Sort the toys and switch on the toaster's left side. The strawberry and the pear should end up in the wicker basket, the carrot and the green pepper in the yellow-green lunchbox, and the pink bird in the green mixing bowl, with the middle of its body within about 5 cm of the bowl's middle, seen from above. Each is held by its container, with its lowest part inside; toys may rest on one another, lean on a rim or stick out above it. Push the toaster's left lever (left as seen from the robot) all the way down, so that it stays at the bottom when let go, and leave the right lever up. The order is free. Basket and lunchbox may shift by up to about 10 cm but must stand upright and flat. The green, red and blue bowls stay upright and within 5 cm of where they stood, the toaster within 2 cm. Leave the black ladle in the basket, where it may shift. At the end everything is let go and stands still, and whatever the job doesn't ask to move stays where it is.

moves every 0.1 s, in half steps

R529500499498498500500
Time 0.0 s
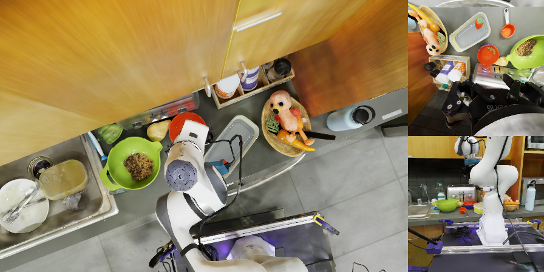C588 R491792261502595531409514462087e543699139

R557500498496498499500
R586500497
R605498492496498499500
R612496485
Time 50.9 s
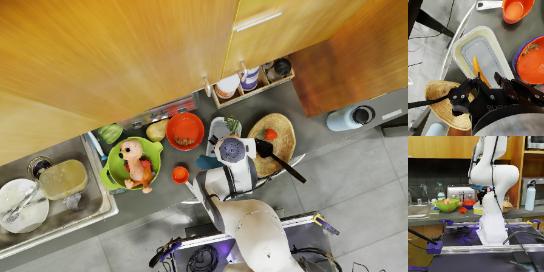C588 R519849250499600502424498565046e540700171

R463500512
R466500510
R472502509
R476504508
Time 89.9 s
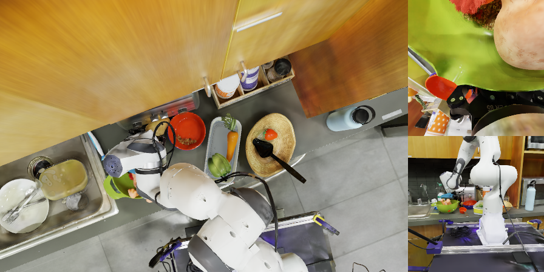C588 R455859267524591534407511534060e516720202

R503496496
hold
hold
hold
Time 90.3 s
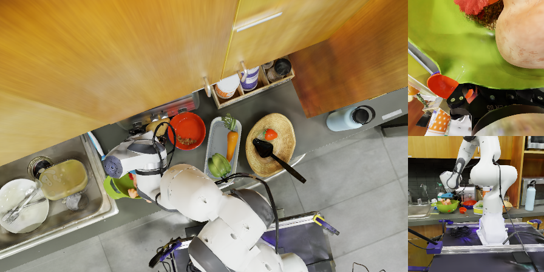C588 R456858267524591535407512534060e516720202

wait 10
R497492491
R497480485
R495466481
R494454479
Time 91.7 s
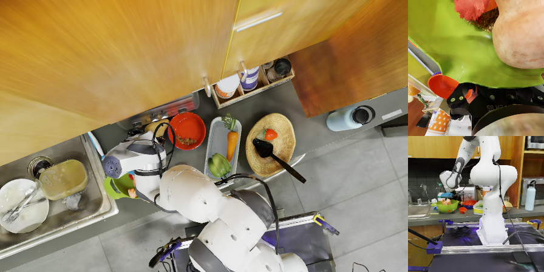C588 R455857266523591534407511534060e517719201

R498442479
R499436482
R503434484
R506434487
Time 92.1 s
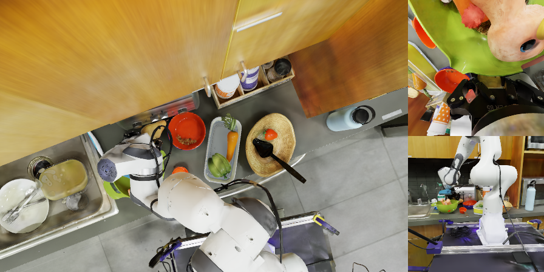C588 R453849264523591534407511534060e518715196

R523432484
R538430480
R555426477
R565422475
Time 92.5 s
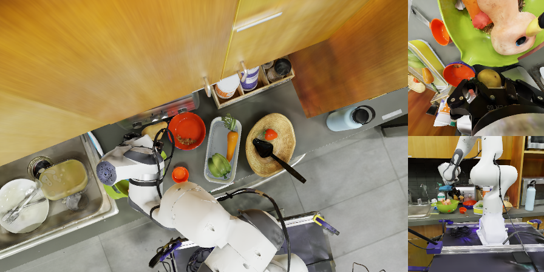C588 R456840262523591533407511534060e521710189

R579430475500498498490
R589440477501496496490
R598462483
R604478486500496498490
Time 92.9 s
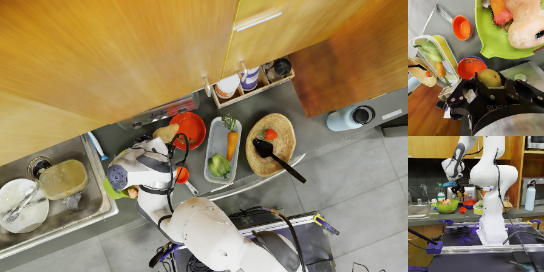C588 R468833259525591533407514533060e527704179

R605490490
R580494494
R578494496500496502490
R580492496
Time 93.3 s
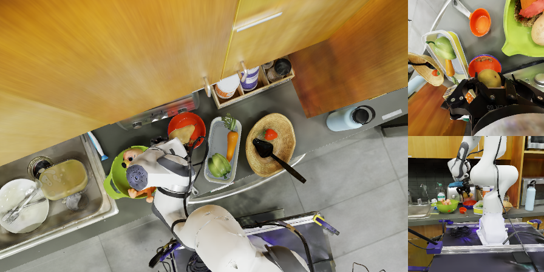C588 R481833258526591531406515532060e531701173

R590492496500496500490
R574490497
R576490497502496500490
R578490496
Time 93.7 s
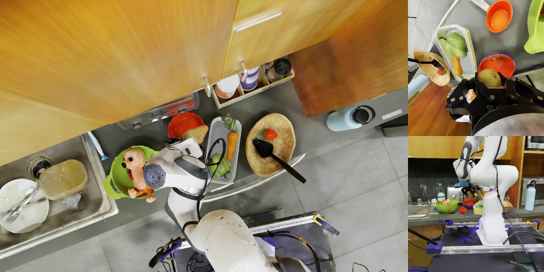C588 R493834258526592530406517530060e534699168

R588490495500494500490
R574490497
R576490497
R578490497502496500490
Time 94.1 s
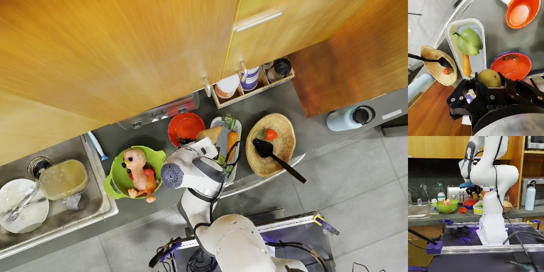C588 R504834257527592529406518529060e537698164

R590490498500494500490
R573490501
R575488499
R577488499502496500490
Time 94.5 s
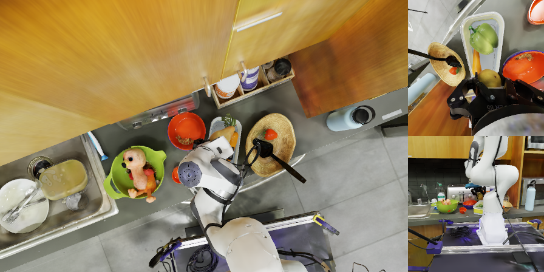C588 R516835256526592528406519527060e539698161

R589490500502494498490
R573490501502494498490
R577490501504494499490
R581488500505492497490
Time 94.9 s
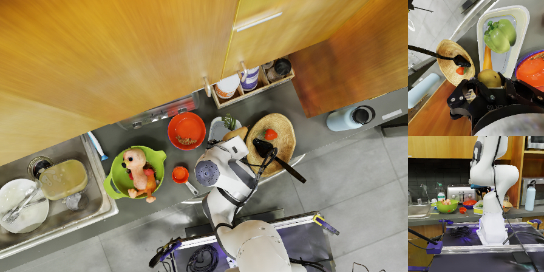C588 R527835256526593526405519526060e541698158

R593490502503492496490
R577488501505494497490
R579488502505494497490
R581490502505492497490
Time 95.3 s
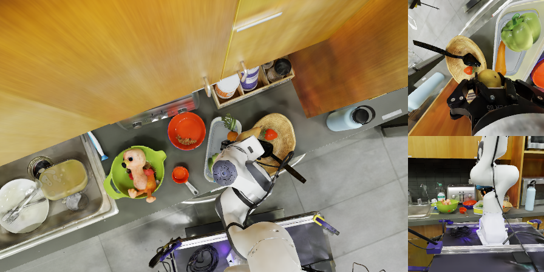C588 R539836255527593526405520525060e543697156

R593490500503492494490
R577490501503494496490
R579494502503494496490
R581498502503492496490
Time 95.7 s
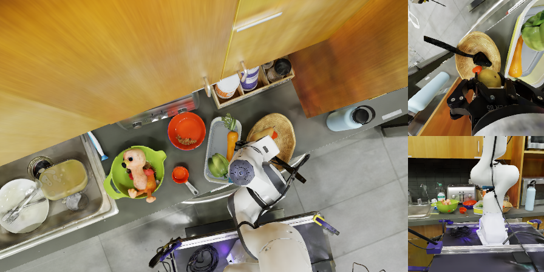C588 R551836255527593525405521523060e544697156

R593502502503492494490
R575502501503494496490
R565520501501494496490
R552536503499492496490
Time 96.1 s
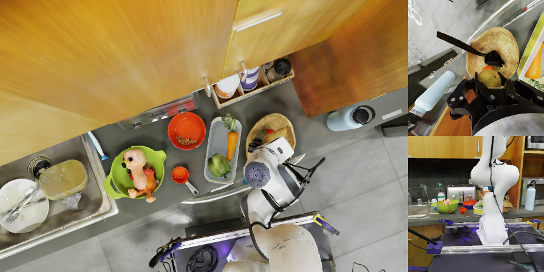C588 R562836254529592526405524521060e546697156

R546548504498492498490
R539554507
R530546511498498502490
R521542518
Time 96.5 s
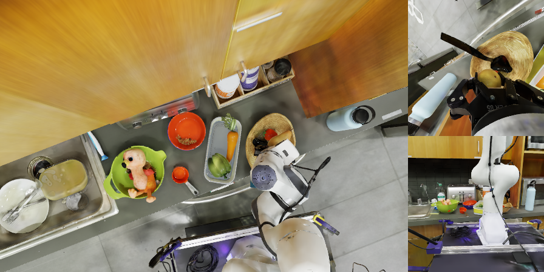C588 R567842252529592525405525518060e548698162

R512536524
R508534526
R506532523
R506532521
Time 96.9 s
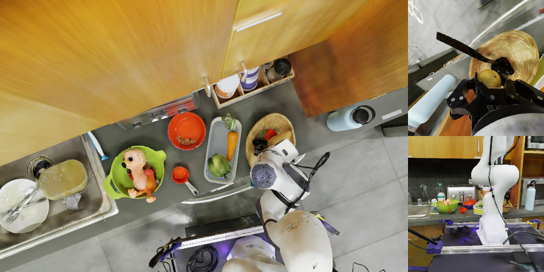C588 R568846252529592525405525518060e549699167

R508530522
R508530522
R508526522
R506520521
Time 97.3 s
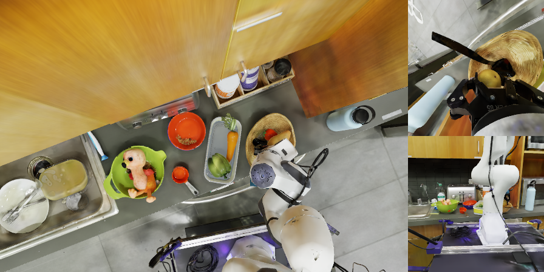C588 R568848252529592525405525518060e550699170

R507516519
R507512519
R507510519
R507510519502500500518
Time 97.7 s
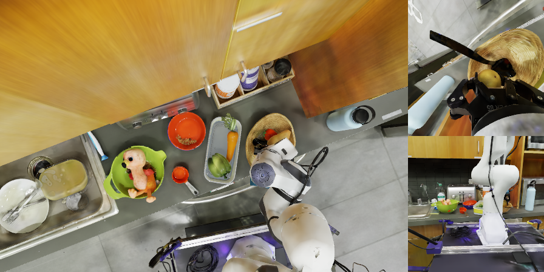C588 R568849253529592525405525518060e550700171

R505510515502500500518
R504510511500498500518
R501506506500498500515
hold
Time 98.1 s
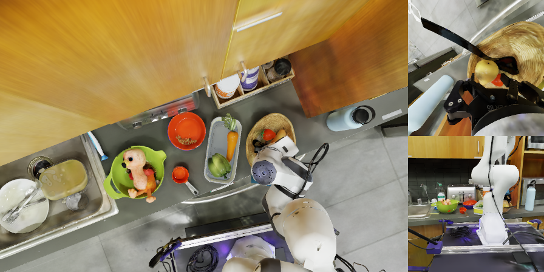C588 R569850255529592526405525517077e551700174

hold
R498496498
R498496498
R498496498
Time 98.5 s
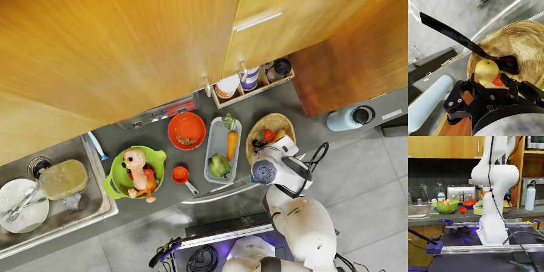C588 R569851255529592526405525517077e552701175

R498496498
R498496498
R498496498
R498496498
R498496498
R500496498
R501496496
R501496496
R501496496
R501496496
R501496496
R501496496
R501496496
R501498496
R501498496
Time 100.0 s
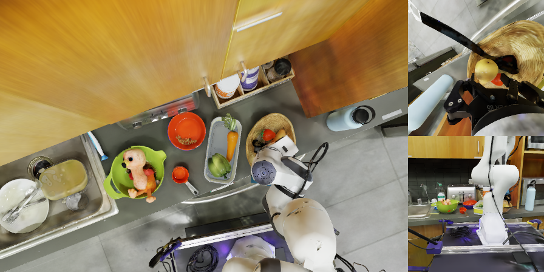C588 R568850255529592526405525517077e551700174

hold
hold
hold
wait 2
R497472495
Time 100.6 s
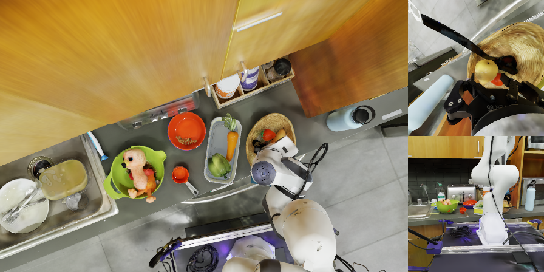C588 R568850255529592526405525517077e551700173

R493444493
R464414496499490506500
R435392501500480510500
R411408507502476511500
